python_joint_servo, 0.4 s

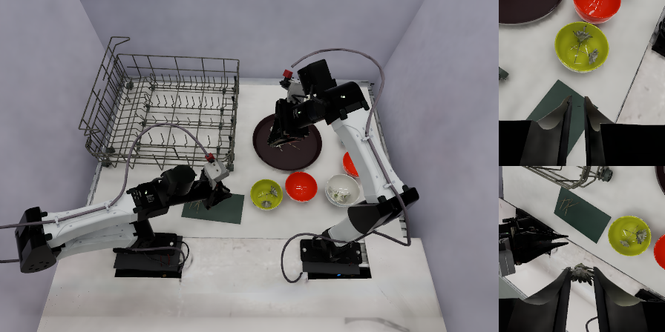R joints 27 88 108 -79 -24 20, 233 -90 322, 22 58 -79, 31 -80 -51, 26. L joints -59 47 28 -5 4 -7, 136 38 164, 39 -82 -41, -86 -49 15, 13. Camera -199 -21 976, 47 0 -88, 4 -100 2
right.servo_j([0.471, 1.543, 1.890, -1.378, -0.426, 0.346])
right.gripper.move(0.026)
left.servo_j([-1.036, 0.827, 0.492, -0.096, 0.069, -0.120])
left.gripper.move(0.013)

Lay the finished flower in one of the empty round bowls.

right.gripper.move(0.019)
left.servo_j([-1.057, 0.816, 0.442, -0.307, -0.168, -0.328])
